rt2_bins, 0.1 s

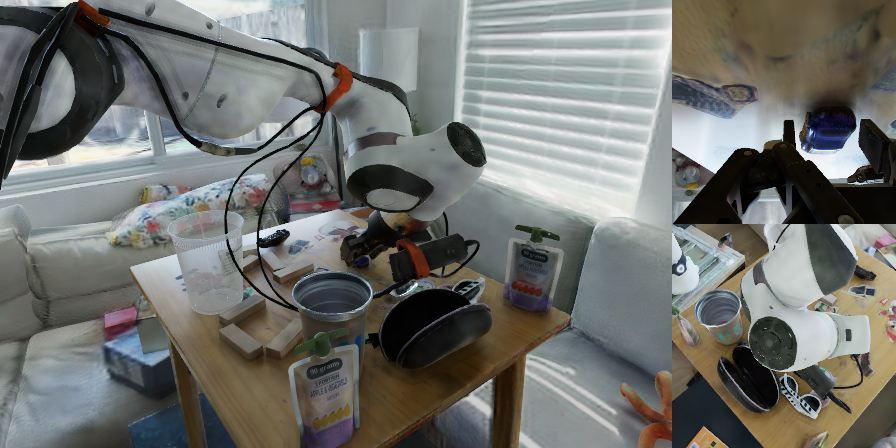R 685 53 19, 13 66 -74, -98 22 2, 51. Camera 128 -458 398, 64 66 -38, 71 -70 -3

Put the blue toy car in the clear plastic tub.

0 128 128 128 128 128 128 107
